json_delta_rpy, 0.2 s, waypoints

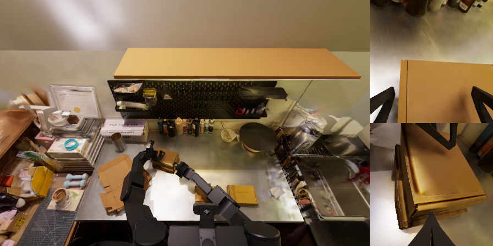R 540 146 73, 62 60 -50, 78 -54 32, 0. L 648 281 91, 59 -50 -63, -39 -86 33, 100. Camera -92 77 1235, 68 0 -73, 0 -100 0

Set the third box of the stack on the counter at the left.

{"right": {"position": {"x": 7.3, "y": 5.9, "z": 2.9}, "rotation": {"roll": -0.2, "pitch": 0.3, "yaw": 0.0}}, "left": {"position": {"x": -5.3, "y": -13.1, "z": 8.6}, "rotation": {"roll": -1.0, "pitch": -1.1, "yaw": -0.6}, "grip": 0.99}}
